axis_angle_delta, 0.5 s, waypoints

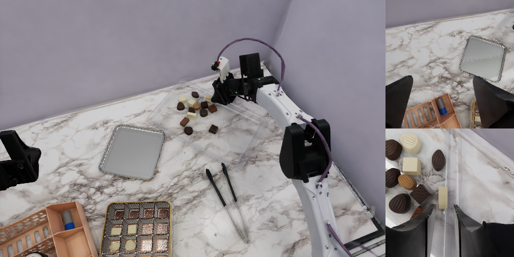R 653 -287 41, 64 53 -56, 63 -77 -1, 24. L 434 252 336, 89 -18 -42, -19 -98 1, 87. Camera 122 -9 765, 50 -18 -85, -33 -94 0

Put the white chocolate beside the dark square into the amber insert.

right position: 0.4 0.8 -0.6; rotation: 0.05 -0.55 0.84 0.5; gripper: 2.4
left position: -0.1 -0.1 -0.1; rotation: 0.24 -0.91 0.33 0.2
